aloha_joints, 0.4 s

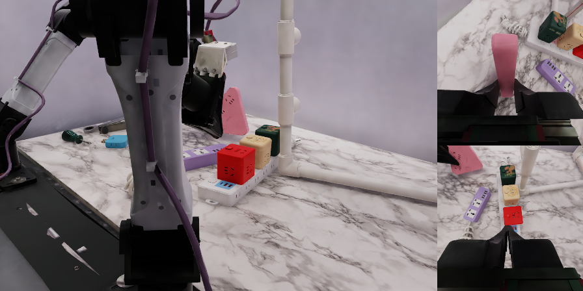R joints 50 73 43 -7 35 21, 280 -97 144, 85 14 -50, 18 -98 3, 0. L joints -3 130 99 -21 51 31, 524 168 75, 36 -78 -51, -84 -51 19, 30. Camera -208 -612 369, 65 68 -34, 73 -69 0
[-0.049, 2.270, 1.733, -0.358, 0.882, 0.543, 0.35, 0.876, 1.267, 0.745, -0.124, 0.611, 0.371, 0.00]

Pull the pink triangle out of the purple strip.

[-0.067, 2.280, 1.639, -0.143, 0.798, 0.582, 0.00, 0.948, 1.282, 0.433, 0.338, 0.852, 0.385, 0.00]
